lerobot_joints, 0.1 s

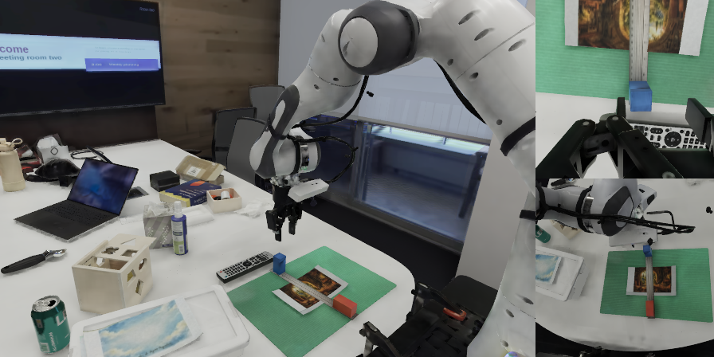R joints 11 45 -18 -106 20 143 -25, 611 -72 152, -8 -1 -100, -7 100 0, 58. Camera -35 570 662, 71 -62 -34, -65 -76 2
{"j1.pos": 11.1, "j2.pos": 44.5, "j3.pos": -18.1, "j4.pos": -105.6, "j5.pos": 20.4, "j6.pos": 142.6, "j7.pos": -24.8, "grip.pos": 66}

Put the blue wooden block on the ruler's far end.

{"j1.pos": 11.0, "j2.pos": 45.1, "j3.pos": -18.0, "j4.pos": -105.0, "j5.pos": 20.5, "j6.pos": 142.7, "j7.pos": -24.8, "grip.pos": 66}
